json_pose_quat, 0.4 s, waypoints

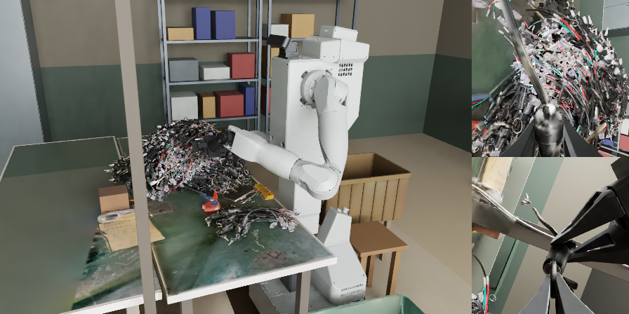R 456 -43 247, 94 35 -3, -11 38 92, 5. L 506 -12 258, 38 -76 -53, 5 -56 83, 23. Camera 956 1706 881, -32 -88 -34, -94 34 0
{"right": {"position": [0.456, -0.043, 0.247], "rotation": [0.504, 0.282, 0.659, 0.482], "gripper": 0.005}, "left": {"position": [0.506, -0.012, 0.258], "rotation": [0.456, 0.869, 0.110, 0.158], "gripper": 0.023}}

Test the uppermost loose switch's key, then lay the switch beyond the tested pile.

{"right": {"position": [0.457, -0.042, 0.247], "rotation": [0.512, 0.273, 0.662, 0.474], "gripper": 0.000}, "left": {"rotation": [0.456, 0.869, 0.111, 0.158], "gripper": 0.000}}
